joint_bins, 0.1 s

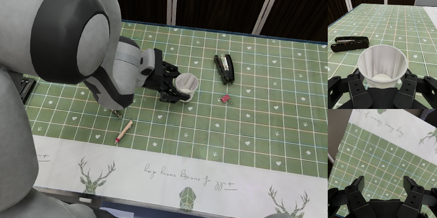R joints -34 -16 0 -137 0 121 73, 374 -505 288, 0 -1 -100, -47 88 -1, 70. L joints -16 23 7 -137 -100 124 111, 480 26 66, 19 -84 -51, -97 -22 0, 61. Camera 6 -5 812, 45 10 -89, 20 -98 0

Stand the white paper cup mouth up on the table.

128 128 128 128 128 128 128 209 128 129 128 128 128 128 128 184
